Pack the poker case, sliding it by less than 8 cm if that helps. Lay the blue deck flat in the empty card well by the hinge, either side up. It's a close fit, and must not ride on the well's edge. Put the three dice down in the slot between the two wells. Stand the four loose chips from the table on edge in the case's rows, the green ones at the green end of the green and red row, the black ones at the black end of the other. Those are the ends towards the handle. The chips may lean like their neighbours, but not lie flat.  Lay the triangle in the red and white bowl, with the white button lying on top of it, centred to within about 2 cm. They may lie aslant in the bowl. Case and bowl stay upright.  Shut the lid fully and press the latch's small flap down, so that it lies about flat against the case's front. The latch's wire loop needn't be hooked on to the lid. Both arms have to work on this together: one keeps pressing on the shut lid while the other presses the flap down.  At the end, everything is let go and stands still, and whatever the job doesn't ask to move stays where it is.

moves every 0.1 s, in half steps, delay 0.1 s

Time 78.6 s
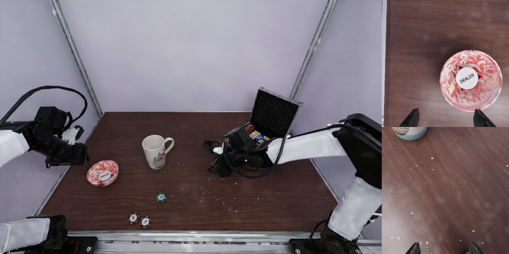C539 R521647367443572539552496585053 L402629356501591542600498502057

R336498413508486528500
R334494413506484530500
R336482424506484533500
R339472433506486536500
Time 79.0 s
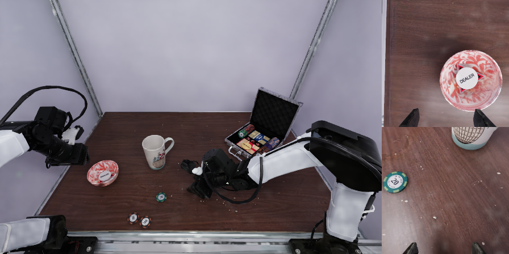C539 R500655349435570531541498591057 L402629356501591542600498502057

R370468450506490530500
R398470462505494523500
R432464487504498518500
R453460503505502517500
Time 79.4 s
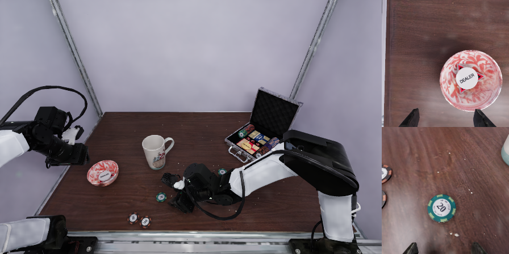C539 R484657338429565525534501594057 L402629356501591542600498502057

R463460511504502516500
R467462512504502516500
R469462511504502516500
R469464511505502514500
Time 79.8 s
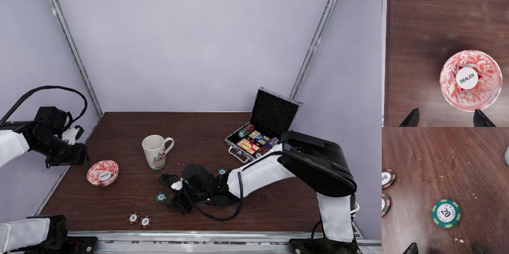C539 R483657338428564525534501594057 L402629356501591542600498502057

R472466508504502513500
R480476505503502509500
R490490501
hold
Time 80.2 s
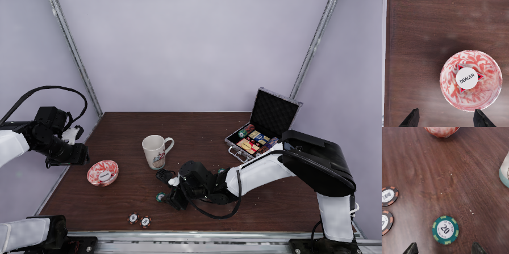C539 R479652340424559527535501594057 L402629356501591542600498502057

R502506496
R502504496
R502502496
hold
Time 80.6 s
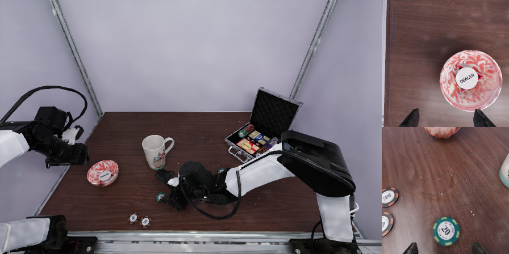C539 R479652339424559527535501594057 L402629356501591542600498502057

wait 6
R489504505
R474504511
R460518516501500501500
R454534519
R469548513501500501500
